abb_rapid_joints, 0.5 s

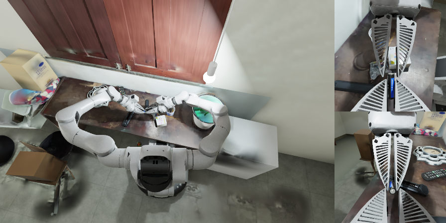R joints -12 -36 -107 -75 58 9 43, 490 118 163, -7 85 -52, 100 9 0, 23. L joints 0 69 107 -102 -44 19 -48, 485 152 161, 5 -57 -82, -99 -13 3, 12. Camera -200 -41 1403, 49 0 -87, 2 -100 1
T_ROB_R: MoveAbsJ [-12.3,-35.6,-107.3,-74.8,57.7,8.8,42.8], vmax, fine, tool0;
T_ROB_R: g_MoveTo 22.7;
T_ROB_L: MoveAbsJ [-0.1,69.3,106.7,-102.1,-43.7,18.5,-48.0], vmax, fine, tool0;
T_ROB_L: g_MoveTo 12.4;

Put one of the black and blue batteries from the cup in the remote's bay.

T_ROB_R: MoveAbsJ [0.9,-36.6,-111.4,-80.2,51.6,-6.1,47.1], vmax, fine, tool0;
T_ROB_R: g_MoveTo 12.5;
T_ROB_L: MoveAbsJ [-2.2,70.6,106.4,-104.0,-50.2,34.8,-40.9], vmax, fine, tool0;
T_ROB_L: g_MoveTo 6.5;
